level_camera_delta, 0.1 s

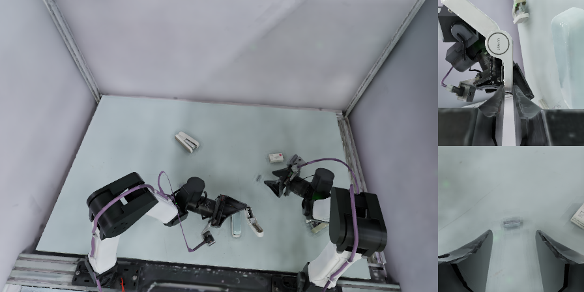R 211 874 432, -75 21 62, 65 5 76, 49. L 95 842 302, 95 20 -26, -15 97 19, 8. Camera 938, 2 84 54, 100 -2 0

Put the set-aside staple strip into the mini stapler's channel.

R488510506510490500501 L500500500500500500492
